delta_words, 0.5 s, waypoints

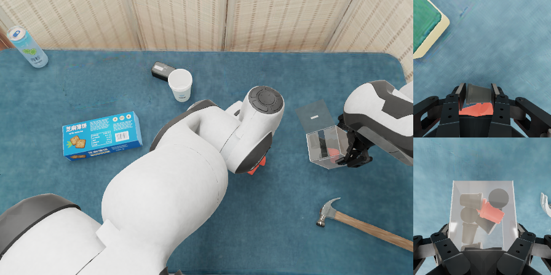R 352 768 287, -26 97 0, 2 1 -100, 76. L 113 842 287, 0 100 -1, 75 1 67, 35. Camera 865, 0 93 38, 100 0 0

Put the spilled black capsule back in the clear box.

R right 0 close 40 L right 2 up 38 near 1 tipaway 1 cw 1 tipright 1 close 35
